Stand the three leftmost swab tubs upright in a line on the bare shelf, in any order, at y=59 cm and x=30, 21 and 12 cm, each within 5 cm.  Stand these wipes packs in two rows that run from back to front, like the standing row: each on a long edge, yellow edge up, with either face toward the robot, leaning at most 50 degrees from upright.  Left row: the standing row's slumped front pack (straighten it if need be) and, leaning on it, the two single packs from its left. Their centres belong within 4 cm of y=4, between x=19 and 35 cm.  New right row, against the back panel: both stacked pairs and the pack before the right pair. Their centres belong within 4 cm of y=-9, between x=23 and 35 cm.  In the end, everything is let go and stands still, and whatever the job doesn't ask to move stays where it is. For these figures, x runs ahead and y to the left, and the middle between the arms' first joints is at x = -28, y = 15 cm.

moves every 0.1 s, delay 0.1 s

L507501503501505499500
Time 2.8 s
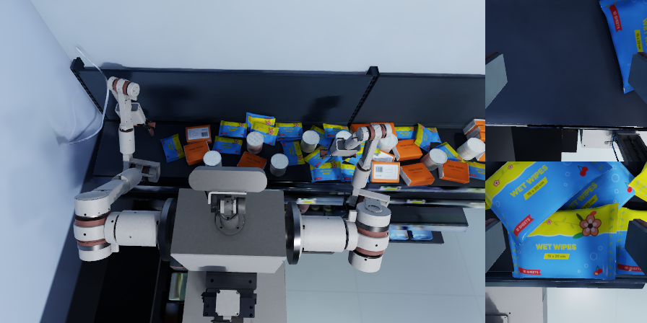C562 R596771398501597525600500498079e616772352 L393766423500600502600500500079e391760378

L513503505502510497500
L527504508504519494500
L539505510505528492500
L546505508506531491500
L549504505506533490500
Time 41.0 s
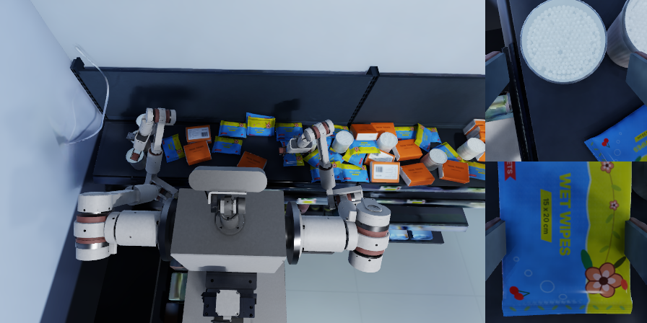C562 R556785409499595530600500502073e595779352 L390766402459591509521500598077e410773365

R495525484500504500490
R498522491500502499514
R500516497500500500506
R500512499
R501510499
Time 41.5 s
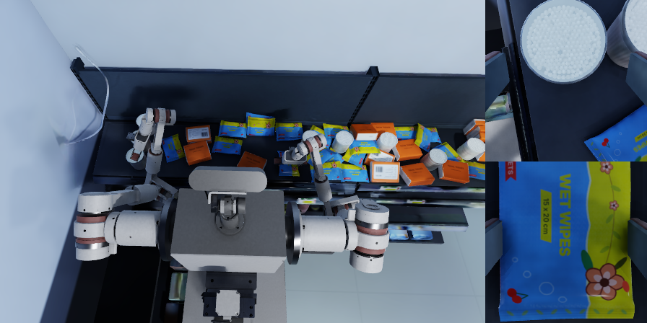C562 R553794402501595531600500497077e594784342 L390766402459591509521500598077e410773365

R501506499
hold
hold
hold
R500499500499500495500
R500498500499500492500
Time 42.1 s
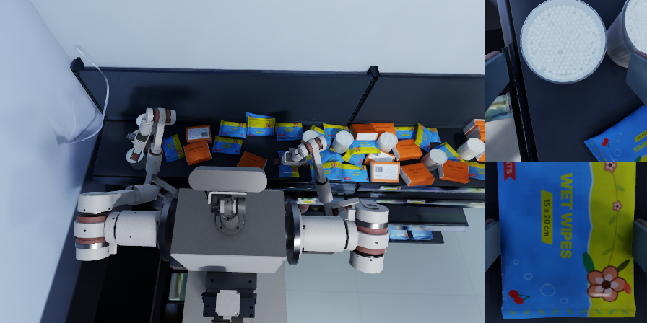C562 R552795402501595531600500497081e594785341 L390766402459591509521500598077e410773365

R500496501500499490500
R500495500500499487500
R499494501500500488500
R499493501500500489500
R497487500500499493500
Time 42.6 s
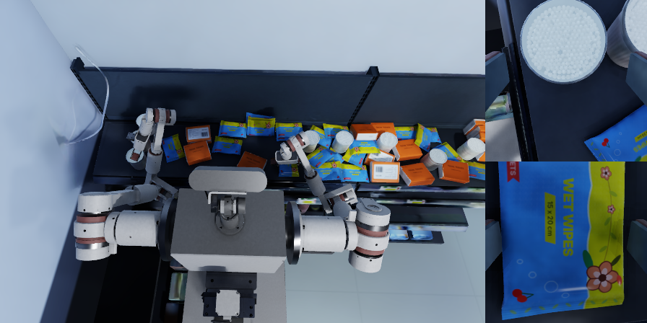C562 R553793402521593530598479497081e590780351 L390766402459591509521500598077e410773365

R496481501
R498481502501500503500
R499483501501500506500
R500491500500500503500
R500497501
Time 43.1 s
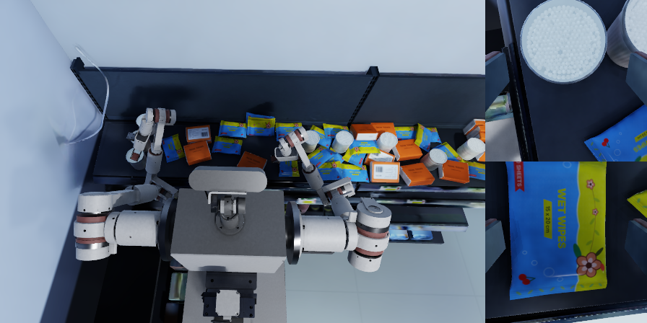C562 R553785402521593530598479497079e587776357 L390766402459591509521500598077e410773365

hold
hold
hold
R499497509503500502460
R497493518507499503460
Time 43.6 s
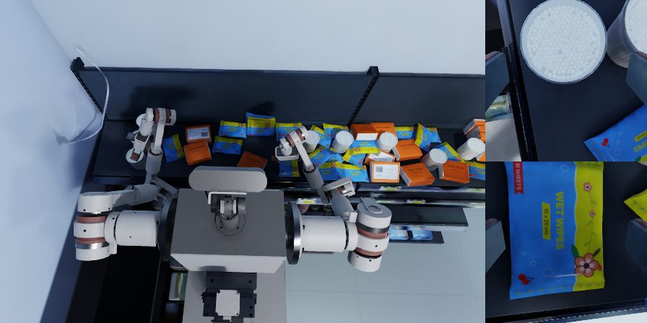C562 R553785403521593531598479497074e588776357 L390766402459591509521500598077e410773365

R495486535513499506460
R493479551518498509460
R494478553519498510467
R494479553519499510481
R496485537514499506500
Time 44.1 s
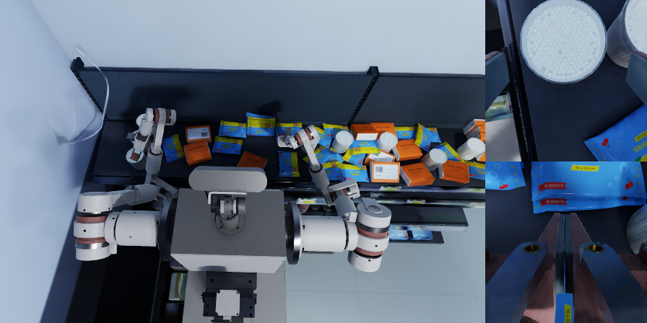C562 R549775427506581558600494497000e592776356 L390766402459591509521500598077e410773365

R499492522508499503500
R500497510503500502500
hold
hold
hold
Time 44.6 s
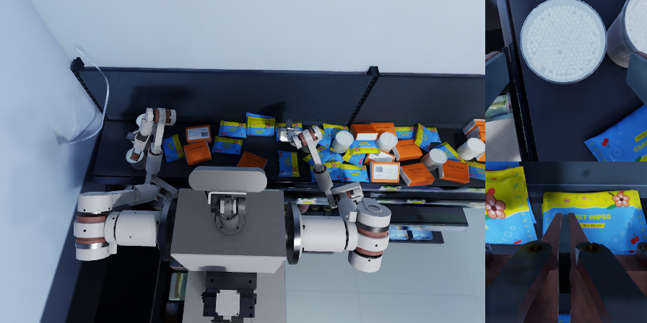C562 R548771436502574567600500498000e597778352 L390766402459591509521500598077e410773365

R498503505505498501500
R497506509510497501500
R497514515520494501500
R495518523528491502500
R497525520527492501500
R497526518525493501500
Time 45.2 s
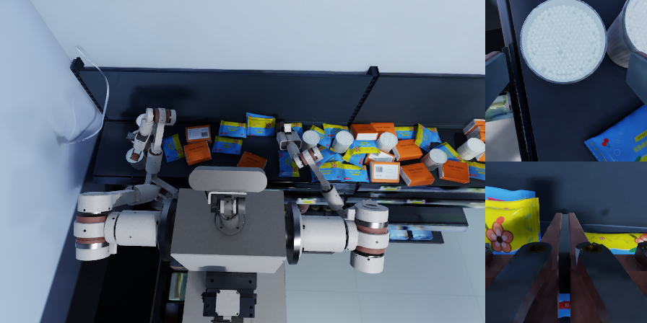C562 R545774446491545589600502509000e610786333 L390766402459591509521500598077e410773365

R500522516515503499500
R504518515507513499500
R497508513505510501500
R497507511501507500500
R498505509500503500500e482504499
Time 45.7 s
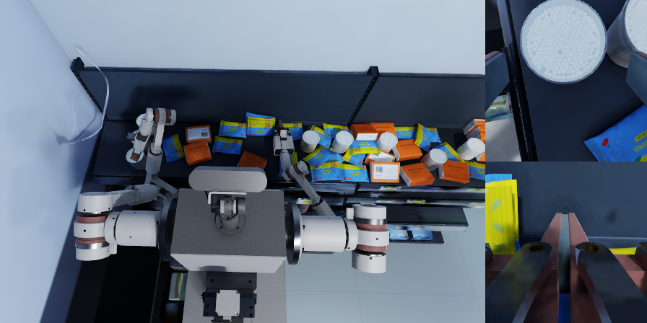C562 R545783455501523597600499499000e607791319 L390766402459591509521500598077e410773365

R499506505e493502497
R501509499497500500500
R500508496494499500500
R500506495487498500500
R500501493482496500500
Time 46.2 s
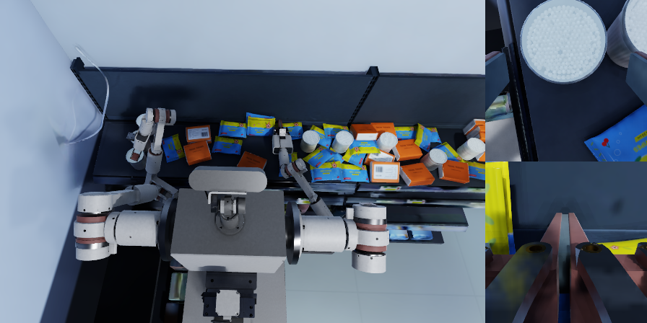C562 R545785456501530595600499499000e603791321 L390766402459591509521500598077e410773365

R499497495481495499500
R500497497480494498500
R499495496481492499500
R499495496482492499500
R498496494486490498500
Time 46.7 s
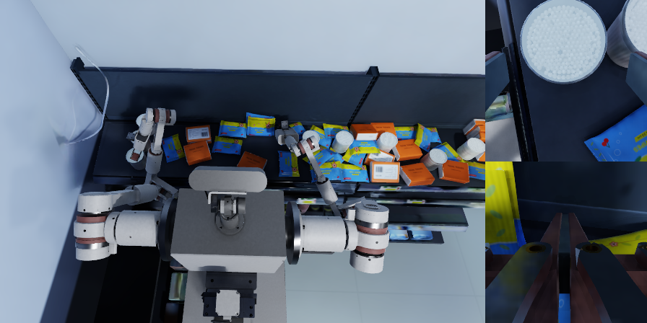C562 R545786452491564576599500512000e604784339 L390766402459591509521500598077e410773365

R498497491490487498500
R500496492492489498500
R501493495492492498500
R500486499493497498500
R500481504495502498500
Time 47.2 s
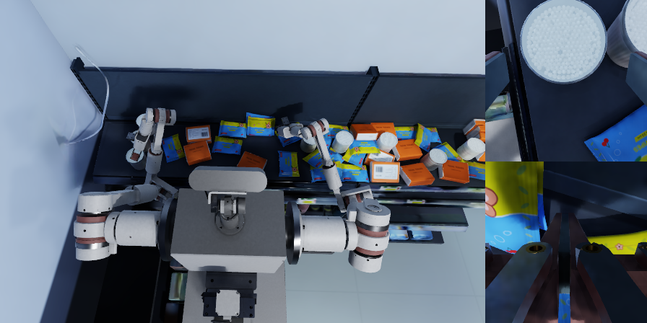C562 R544785447481579559595500530000e605778350 L390766402459591509521500598077e410773365

R499487504
R499496502
hold
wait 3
R500492496499496498540
R501484492498492497540
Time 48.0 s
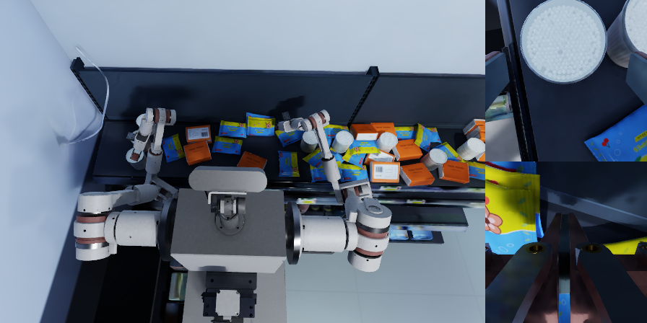C562 R544780447483581556595499530004e604773358 L390766402459591509521500598077e410773365

R502468485497485494540
R503455477496479491540
R506454478496473490536
R507460480495469488524
R510475485494469487509e499468526
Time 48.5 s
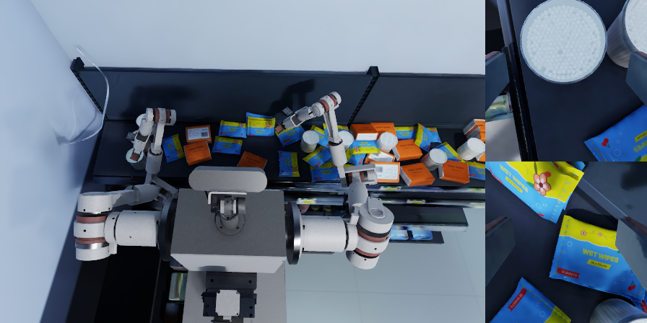C562 R544763436477589540574490566073e606760371 L390766402459591509521500598077e410773365

R511487490494468487500e497475519
R509497492494468488500
R510502494494468487500
R511515501494469486500
R509527509494469487500e492492507
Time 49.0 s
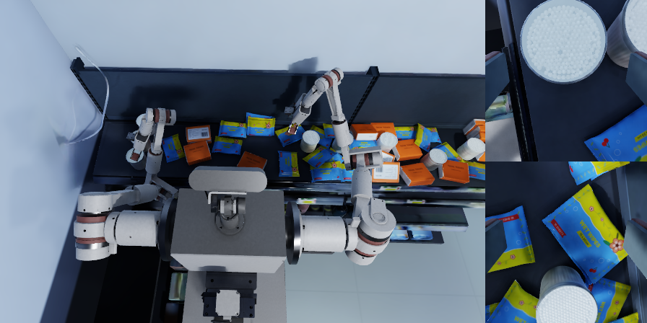C562 R550760430483598514517488598078e607746381 L390766402459591509521500598077e410773365

R507539515494472488500e486500503
R502547519494475489500
R502536514495483492500
R502521509497490495500
R501509504499495498500e490506498
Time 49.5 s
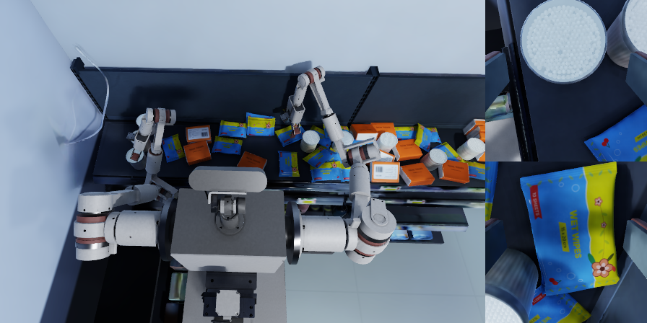C562 R554779438499600499471500596078e604744383 L390766402459591509521500598077e410773365

Re491507497
R498501499
hold
hold
hold
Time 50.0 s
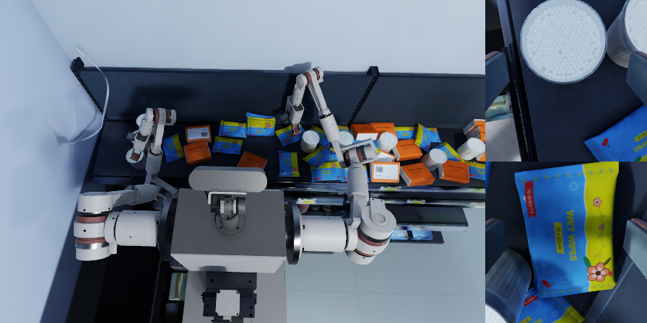C562 R554781438500600499468501595078e602745383 L390766402459591509521500598077e410773365

hold
R499506501501497500500
R498513502501493500500
R499518502500494500500
R500521501500496500500e492516491
R500518500e489517490
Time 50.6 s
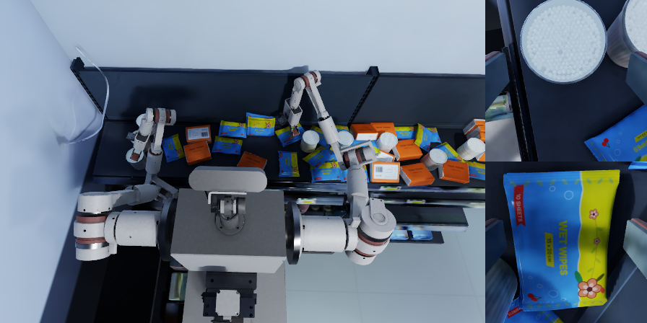C562 R553786439501600501461500592078e602747382 L390766402459591509521500598077e410773365

R498514499
R499511499
R500509499
R500505500500500500486e492507496
R500500500500500500485e490506497
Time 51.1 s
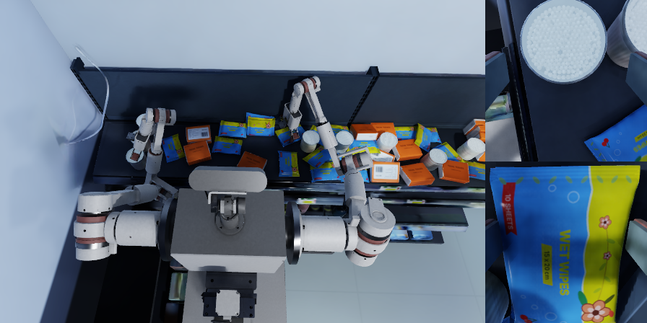C562 R553792439500600500460500592079e600752379 L390766402459591509521500598077e410773365

R498499500500499500487
R499500500500499500491
R503496497500500500492
R506491494500500500492
R505486496
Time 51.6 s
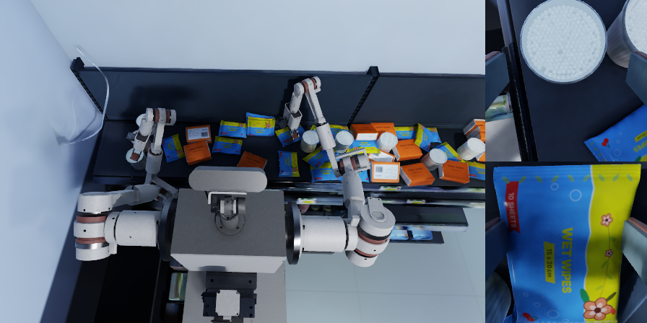C562 R554791438500600500460500591073e597754378 L390766402459591509521500598077e410773365

R502483499
R501489500e492500501
R500497501e493503498
hold
hold
